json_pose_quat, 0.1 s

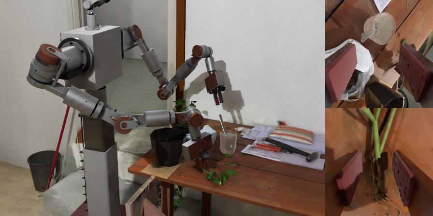R 563 2 29, 17 11 -98, -54 -82 -19, 30. L 563 358 253, 35 -41 -84, 54 -65 54, 42. Camera 944 -1614 940, -32 88 -34, 94 34 0
{"right": {"position": [0.563, 0.002, 0.029], "rotation": [0.080, -0.952, 0.289, -0.067], "gripper": 0.030}, "left": {"position": [0.563, 0.358, 0.253], "rotation": [0.262, 0.902, 0.328, 0.101], "gripper": 0.042}}

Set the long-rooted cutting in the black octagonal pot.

{"right": {"position": [0.565, 0.004, 0.019], "rotation": [0.081, -0.952, 0.287, -0.067], "gripper": 0.027}, "left": {"position": [0.563, 0.358, 0.252]}}
